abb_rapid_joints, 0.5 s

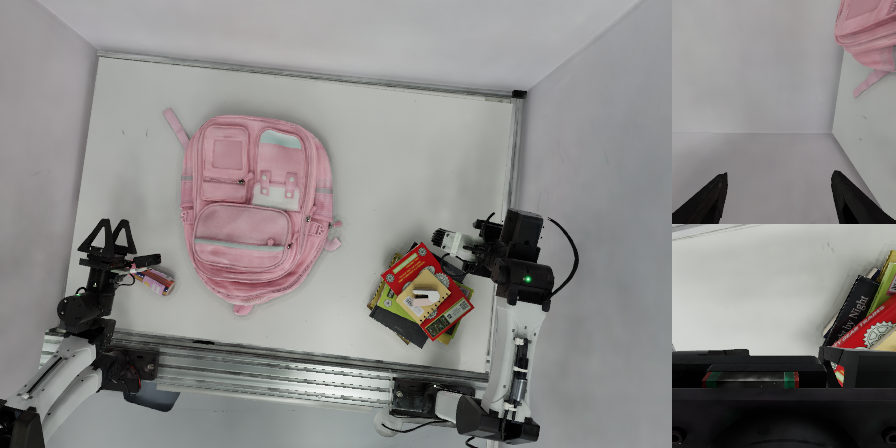R joints -5 104 103 -74 -7 -86, 391 -411 209, 25 10 -96, -96 14 -23, 64. L joints -7 69 10 62 -2 90, 344 361 207, 99 -10 3, 3 0 -100, 79. Camera 357 -126 1174, 4 1 -100, 10 -99 -1
T_ROB_R: MoveAbsJ [-4.9,103.9,102.6,-74.3,-7.3,-86.5], vmax, fine, tool0;
T_ROB_R: g_MoveTo 63.7;
T_ROB_L: MoveAbsJ [-7.4,69.4,9.9,61.7,-1.8,90.3], vmax, fine, tool0;
T_ROB_L: g_MoveTo 78.7;

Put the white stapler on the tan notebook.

T_ROB_R: MoveAbsJ [-5.7,108.3,110.8,-78.3,-6.8,-84.1], vmax, fine, tool0;
T_ROB_R: g_MoveTo 64.1;
T_ROB_L: g_MoveTo 79.6;
